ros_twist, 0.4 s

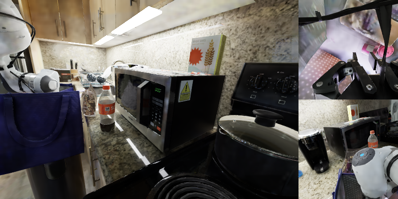R 384 362 -82, -14 -13 -98, 97 18 -16, 31. Camera 311 -464 316, 71 65 -28, 69 -73 5

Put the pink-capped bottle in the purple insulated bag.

twist: {linear: {x: 0.068, y: 0.065, z: 0.199}, angular: {x: 0.29, y: -0.33, z: 0.13}}
gripper: {position: 0.030}
